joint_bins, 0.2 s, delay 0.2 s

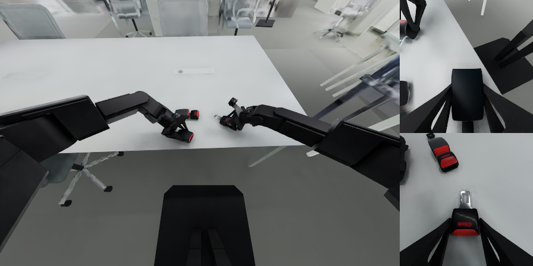R joints -41 42 68 -90 -53 12 34, 563 -111 23, 37 59 -72, 84 -54 -2, 53. L joints 56 -38 -79 79 29 -65 -6, 474 101 26, -26 -65 -71, -93 37 0, 49. Torso joints 100. Base. Camera 218 27 492, 50 0 -87, 0 -100 0

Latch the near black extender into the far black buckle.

126 128 131 126 131 138 126 31 124 123 129 135 140 142 118 17 128 128 128 128
